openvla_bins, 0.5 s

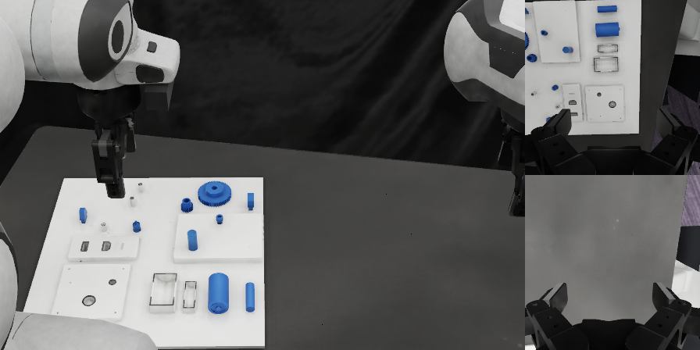R 314 13 877, 2 73 68, -11 68 -73, 85. L -186 -7 924, 0 75 66, -1 66 -75, 85. Camera 908, 0 -75 -67

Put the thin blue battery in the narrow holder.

128 128 128 128 128 128 255 143 142 158 128 77 83 255
